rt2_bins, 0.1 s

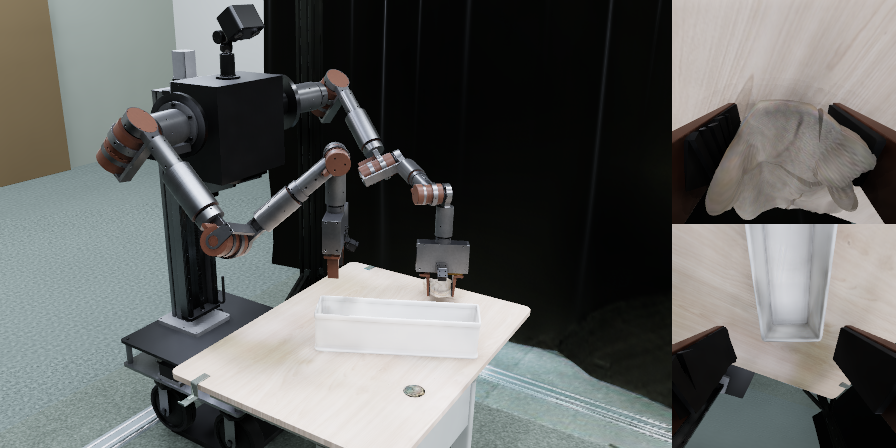R 472 -208 203, 0 0 -100, 44 -90 0, 72. L 600 134 34, 3 -8 -100, -87 -48 1, 60. Camera 1332 -1479 874, -53 78 -34, 83 56 0

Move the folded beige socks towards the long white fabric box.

0 128 128 128 128 128 128 0 121 121 131 129 129 155 54
